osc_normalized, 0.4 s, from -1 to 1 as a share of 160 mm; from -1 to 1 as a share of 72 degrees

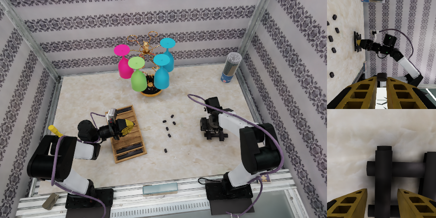R 310 -266 31, 29 -2 -96, -5 -100 1, 38. L 269 113 174, 25 -97 0, 1 1 100, 10. Camera -127 -14 933, 53 -2 -85, -5 -100 0

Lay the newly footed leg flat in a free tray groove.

[-0.003, 0.003, -0.004, 0.000, 0.000, 0.000, 0.17, 0.000, 0.000, 0.000, 0.000, 0.000, 0.000, 0.93]
